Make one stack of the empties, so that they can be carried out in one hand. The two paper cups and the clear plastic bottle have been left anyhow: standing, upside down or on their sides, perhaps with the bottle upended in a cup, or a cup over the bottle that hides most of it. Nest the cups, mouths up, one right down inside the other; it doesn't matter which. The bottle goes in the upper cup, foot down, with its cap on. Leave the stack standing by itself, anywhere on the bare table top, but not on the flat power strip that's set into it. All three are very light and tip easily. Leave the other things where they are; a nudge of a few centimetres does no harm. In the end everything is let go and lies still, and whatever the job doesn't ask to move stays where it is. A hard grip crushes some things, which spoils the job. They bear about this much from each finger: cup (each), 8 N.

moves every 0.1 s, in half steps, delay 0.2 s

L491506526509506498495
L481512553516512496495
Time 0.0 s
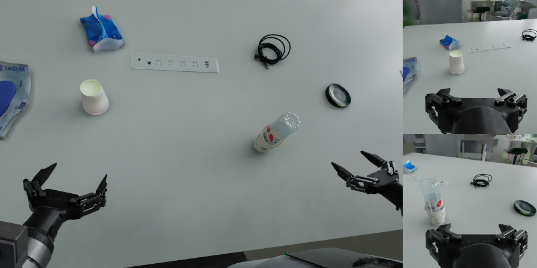C564 R634641309471557577593497536103e647597161 L470644292515557580598499482104e497611151

L474520565516512496495e424524541
L471522567516512496495e422520543
L472526565514512496495
L480520542507506496495
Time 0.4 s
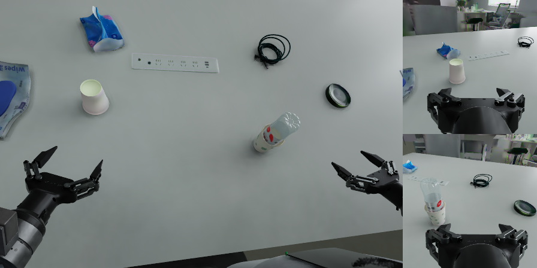C564 R634641309471557577593497536103e647597161 L466646304524547585596500473098e487615157

L482516543505504497495
L480516557509506498495
L472518569509506498495
L481518547505504497495
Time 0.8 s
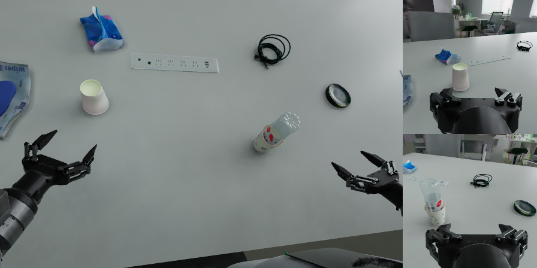C564 R634641309471557577593497536103e647597161 L462649315529541587595500468092e478620166

L486514542504504499495
L490516543502504499495
L490512543502502499495
L493510533502502499495
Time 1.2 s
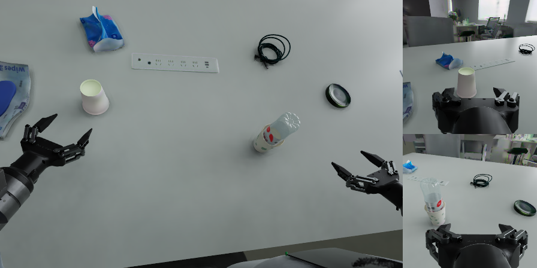C564 R634641309471557577593497536103e647597161 L459651323531538587594500466086e473624175

L494510528502502501495
L494508521502502501495
L498506516
L501506513
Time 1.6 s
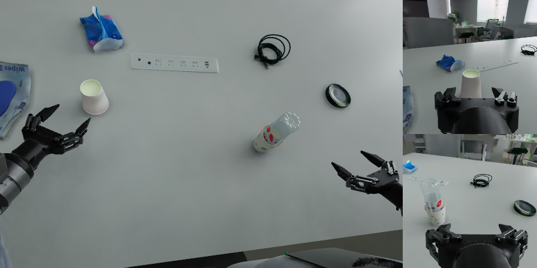C564 R634641309471557577593497536103e647597161 L457653330533536587594500465080e470626181

L503504513502502499500
L501504513
L501506513
L503504513
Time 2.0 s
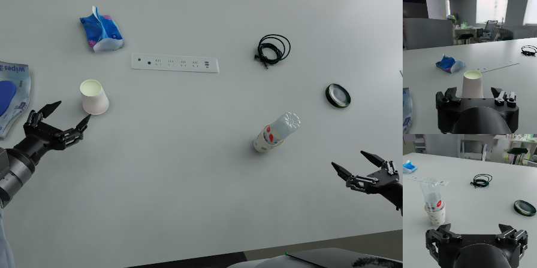C564 R634641309471557577593497536103e647597161 L457654333533535587593500464078e469627184

L502504509502502501500
L499502504
hold
hold
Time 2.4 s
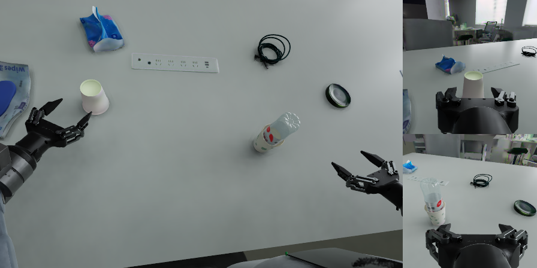C564 R634641309471557577593497536103e647597161 L457655334534534587593500464078e469627186

hold
R489494503501496504495 L508504515500500500495
R478490506500490508495 L513510528500500500495
R459478513502480515495 L517516542500500500495
R443472517502474521495e562494538 L518520548500500500495
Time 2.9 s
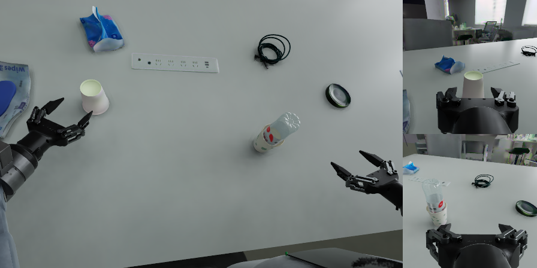C564 R632640310469556577592499538101e649597162 L458655336534534587593501463076e469628187

R439468518502474521495e567492543 L518518548501500498495
R437472511503474519495 L515518544501500498495
R454478510502480515495 L508514529
R453480504500484515495 L505510518500498500495
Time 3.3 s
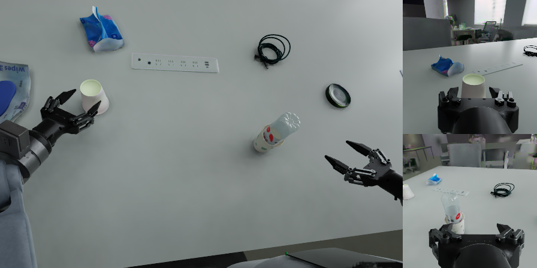C564 R620634312448549570583512554095e659597169 L462658345535534587593500463069e469630195

R442474498502482515495e538490529 L504506516500498500495
R433470496501480517500e543486533 L508506517
R435474494500482515500 L503506513500500500495
R433470496503482513500 L502506507500500500495
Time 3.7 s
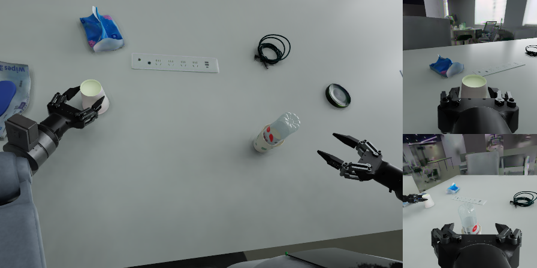C564 R607628313432540562572521566089e666598176 L464660350535534587593500463064e469632199

R431466495503482513500 L501504504500500500495
R451474497501488511500e527494528 L501502504500498500495
R451476499502490509500e529490531 L499502502500498500495
R441476502500490506500 L501502502
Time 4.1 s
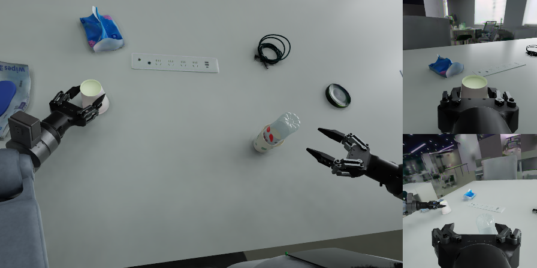C564 R596623312423533555563526573089e670598182 L464661351535534587593500463058e469632200

R431466504502488509500
R451474503502490507500
R452480507502490507500e528498549 L500502500498500499508
R440480514500490508500e533500567
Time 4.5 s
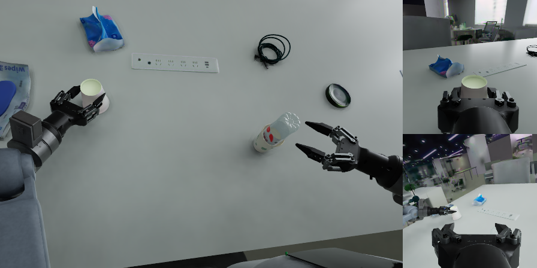C564 R584617312417528549556529578089e675599191 L464661351534534588593500463057e470632200

R440480514500490508500
R455488512502490507500
R467498514502492507500 L500502500
R483500508501496504500e516492531 L511482497503502503500
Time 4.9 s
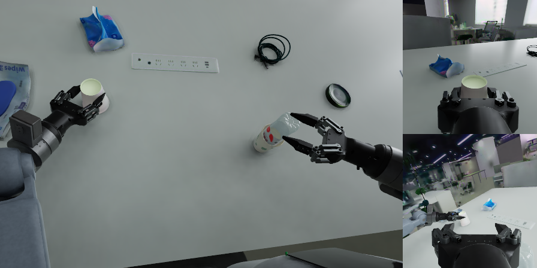C564 R574614315413524544549531581089e679600200 L464661351534534587593500463057e470632200

R495500503e518482517 L522460494505504504500
L543452487512508508500
L557456483518510511500
L562466480516510511500
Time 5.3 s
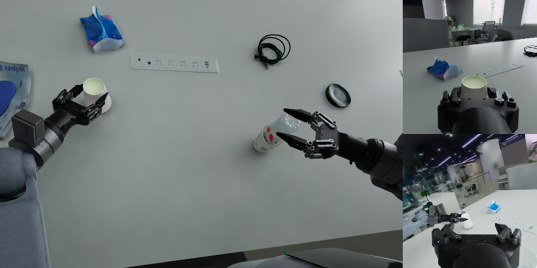C564 R571614316412521542546532583089e681600205 L468655350536532588592505461057e470632198

L566470479518512511500
Re512486508 L568472479519512514500
Re512484510 L573480477517512513500
L552480483514508508500
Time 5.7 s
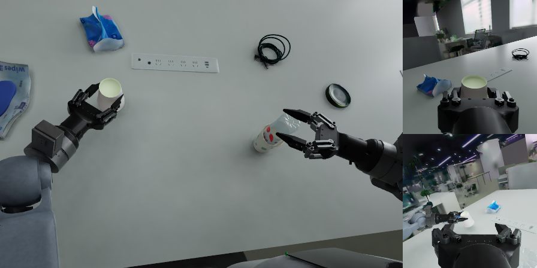C564 R571613316412521542547532582089e681599205 L481650346540525588588518455057e473632192

L550480485514508508500
L559478481516510511500
L573476477518514511500
L550482483514510508500
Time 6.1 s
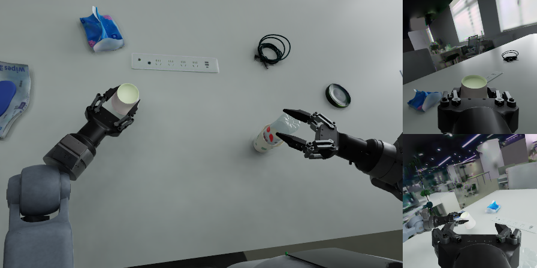C564 R571614316412521542547532582089e682598206 L491647343544520588583527452057e476631188

L550482485514508508500
L559478481516510511500
Re509490507 L571476476518512511500
Re509490507 L557478481516510509500
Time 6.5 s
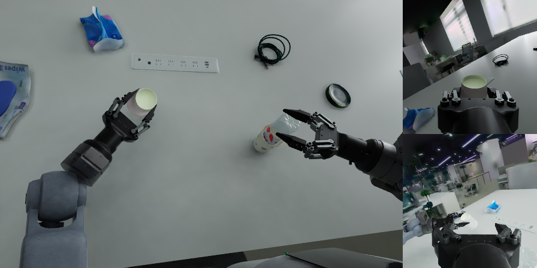C564 R571614316412521542547532582089e683598206 L502644339549514586577539450057e478631185

L548482484511508505500
L523488492520506524500
L509492496531506544500
L501496498542508564500
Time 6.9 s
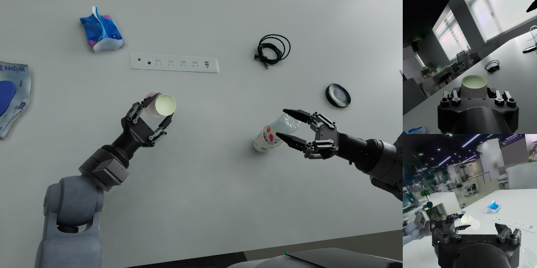C564 R571614316412521542547532582089e684597207 L513641336554509584568555451057e480631183

L502496499549510576500
L502494499552510581500
L502492499554510581500e465486499
L500488500555510580500e440476498
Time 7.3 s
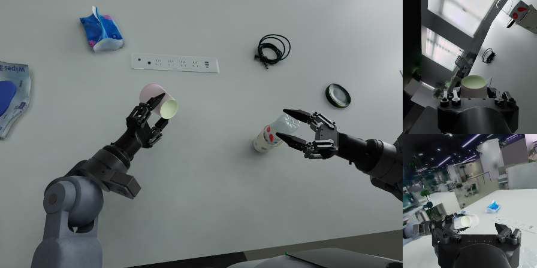C564 R571614316412521542547532582089e684596207 L513642336554510584531590469057e479630183

L505496495552512581500
L507498496552510581500
L505496497555510580500e437468503
L505496495544510566500e438468506
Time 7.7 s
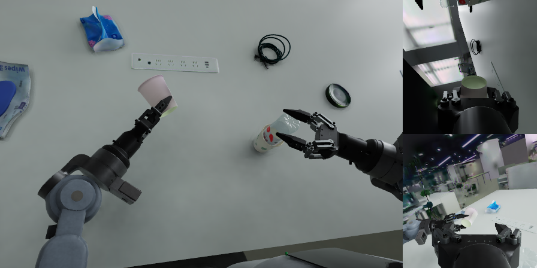C564 R571614316412521542547532582089e684596207 L512641336553510584463592513057e469626183

L504502495533508553500
L530492490524508532500
L555484482519510516500
L571478476518514511500
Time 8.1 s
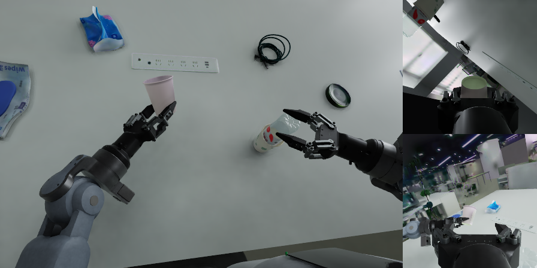C564 R571614316412521542547532582089e684596207 L514641335554508584432564537057e461622184

L571478476518514511500
L570476478518512511500
L547480486512508508500
L550478485512508508500e492498508
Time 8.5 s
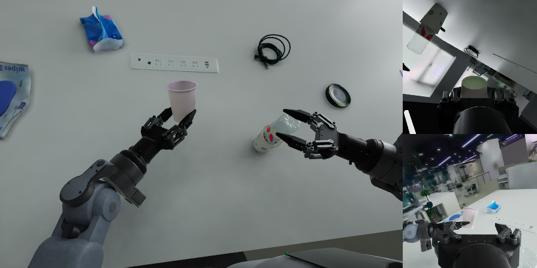C564 R571614316412521542547532582089e684596207 L528638331561503579431552551057e461621184

L559476483516510511500e490500512
L570474478518514511500
L547480486512508508500
L550478485512508508500
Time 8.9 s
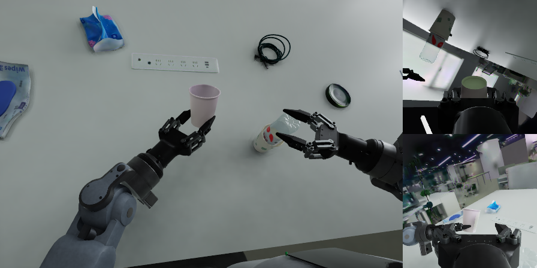C564 R571614316412521542547532582089e684596207 L539635327566500575432541560057e460622185

L559478481516510511500
L564474480516512509500
L549480487513508506500
L538482490513508506500
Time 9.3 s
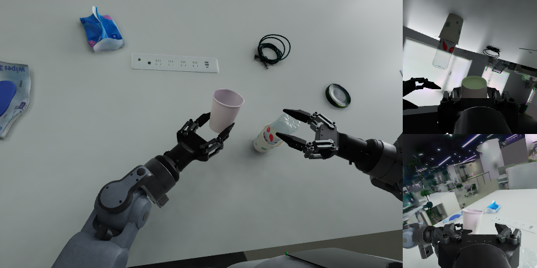C564 R571614316412521542547532582089e684596207 L550631323571498570433530568057e461623187

L532486490510508507500
L527486493510506507500
L523488492509504505500
L518490495507504504500e487498515
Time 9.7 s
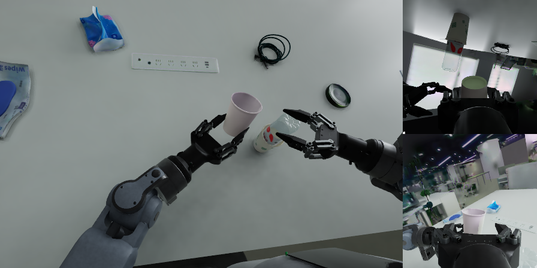C564 R571614316412521542547532582089e684596207 L556630322574497567436523573057e461624190

L515490498505504504500e485496517
L511490499505502504500
L511492497
L511494497505504504500
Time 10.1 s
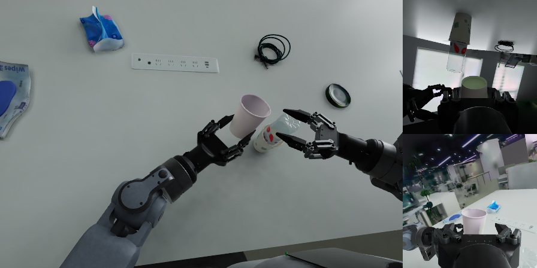C564 R571614316412521542547532582089e684596207 L560628320576496564437517576057e459624192

L511492497509506505500e481494522
L506494500507504504500e479492523
hold
hold
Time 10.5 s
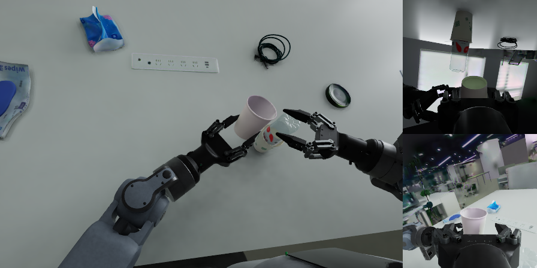C564 R571614316412521542547532582089e684596207 L562627320578495562439512578057e458624194

hold
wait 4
R490504506500500500495
R479506509500500500495
R469506516500498500495
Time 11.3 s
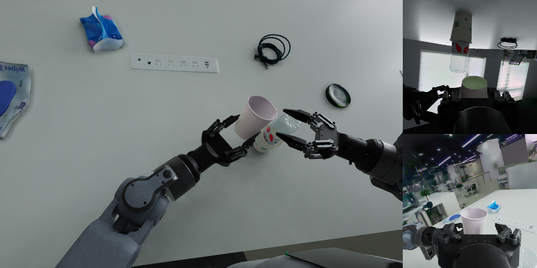C564 R570614316412521542547532582089e684597207 L562627320578495562439512578057e457623195

R464508519500498500495
R463508521501500498495 Le484492512
R464506517500500500495 Le482490514
R472502513500500500495
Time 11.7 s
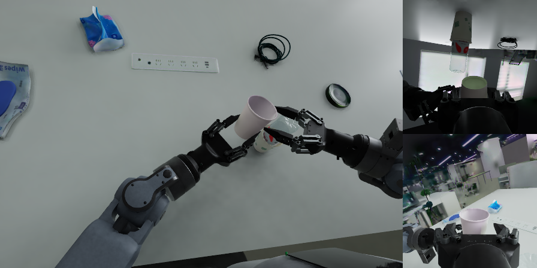C564 R563617319412522541546533582082e682601214 L562627320578496562438512578057e456623196

R480504511500500500495e497508524
R487500509502500501495e505498520
R492500506500500500495
R495500503500500500495
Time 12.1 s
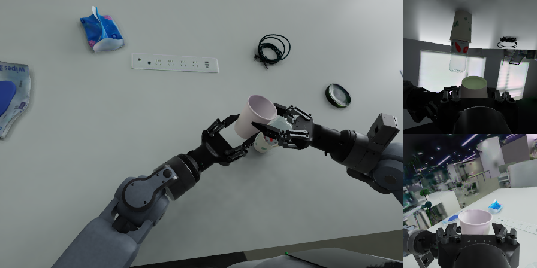C564 R559617321412522541546533582077e680605218 L562627320578495562439511578057e455622197

R498500501500500500495 Le487492511
R498498501502500501495 Le486492513
R497498503502500501495
R499498502500500500495e507490510 L500500500500500500535
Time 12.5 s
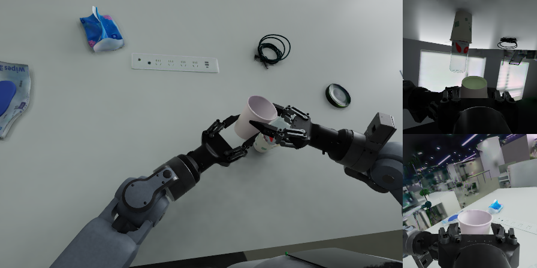C564 R558618321412522541546533582071e681604219 L562627320578495562439512578057e454621197

R499498502500500500495e509488511 L500500500500500500535
R499498502501500498495 L500500500500500500526
R498498499500500500495 L498500499500500500509
R498498499500500500495 L484498489
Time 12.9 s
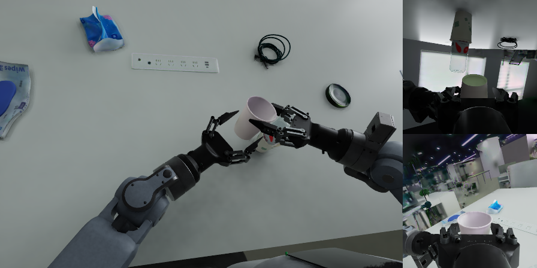C564 R558617322412522541547533582067e682603220 L562627320578496562439511578087e453621197

R500500500500500500508 L473498478
R515496492502500499500 L466508459499502504500e458452474
R529490485 L464516442498504506500e448438469
R523494486 L473514455498504506500
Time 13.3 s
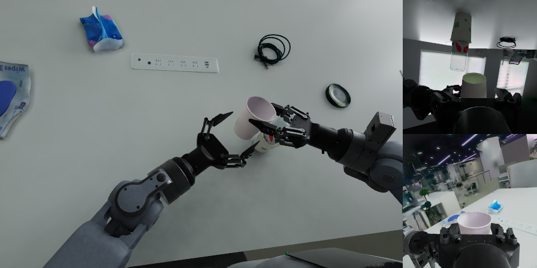C564 R559617322412522542547532582067e683602219 L558627315579496562439511579092e449616195

R537494479503498497500 L499522475499504510500
R556488472507498496500 L515530483501506513500
R563490468508500494500 L521540483498508514500
R563496466506500493500 L532540503498506514495
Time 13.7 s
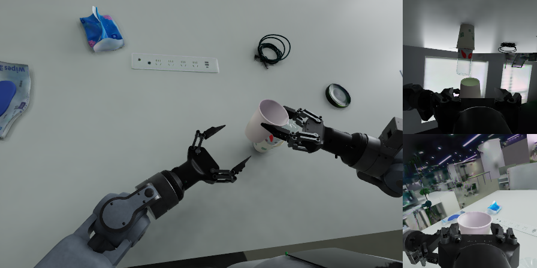C564 R568614318412522542547528584067e686594213 L556632309581501559441507581092e444611193

R565500466508500494500 L544540521498506514495
R568502471508502494500 L550538530499506512495e520538555
R549504480505502495500 L531528521500504508495e506518547
R547512482507500496500 L534524520498504508495
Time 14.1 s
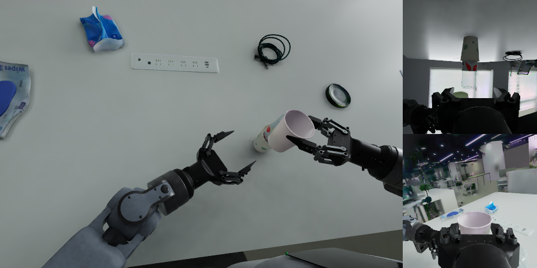C564 R579613312412523543547522585067e688585201 L563638310583509555444503583088e446615197

R556522476510500494500 L545530523498504508495
R567528477508502494500 L553526527500504508495
R546520484505502495500 L535524516498502506495e503510549
R536522489505502495500 L520512512499502504495e487494546
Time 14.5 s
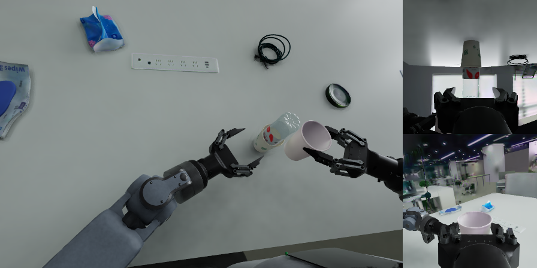C564 R591616307413523544548513587067e683583190 L573644315584515552447500585081e450620207

R530522488505500495500 L512512508
R530524488505500495500 L512508510501500504500
R524520490505500495500 L511510505e493494527
R521518493 L509506505e487490532
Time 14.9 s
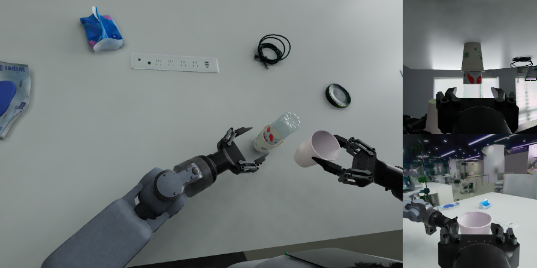C564 R597620304414523545548508587067e681582184 L577646317584517552448499585077e450621214

R516512494502502499500 L505506504499502502500
R514512496503502497500 L503506503
R507508496 L501506502
R507506496502500499500 L502504501e488488520
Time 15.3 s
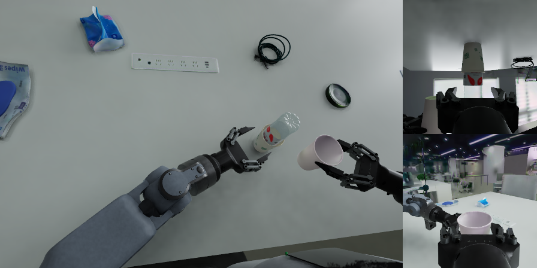C564 R600622303415524547549505587067e680582182 L578646318584517552448498585077e449620218

R510506494504500499500 Le483484522
R512510495503500497500 L498502501
R512510495503500497500
R507506498
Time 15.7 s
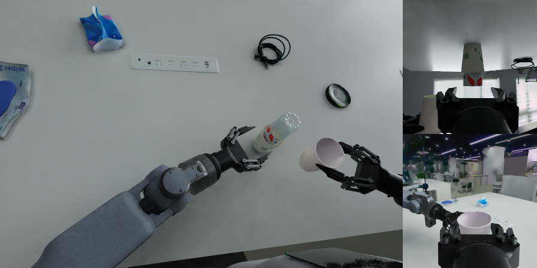C564 R601623303415524547549502587067e679582181 L578646318584517551448499585077e447619220

R502504499 Le490492512
Le490492512
hold
hold
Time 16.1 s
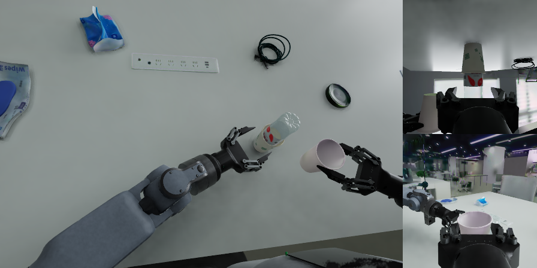C564 R602624302415524548549500587067e678582180 L578646318584517551448499585077e447618221

hold
L512504508501500498495
L525508515501500496495
L539512523501500496495
L544514527501500496495e532522540
